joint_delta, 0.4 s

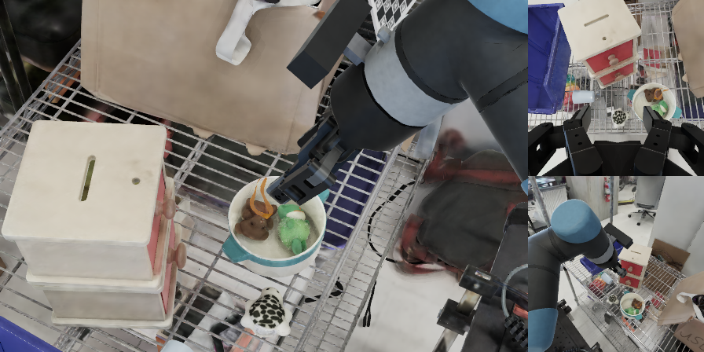R joints -210 -103 136 -146 -70 -26, 471 -17 303, 49 12 -87, 4 -99 -11, 60. Camera 300 368 877, 27 -51 -82, -88 -47 0

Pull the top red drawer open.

R468678530249648299499
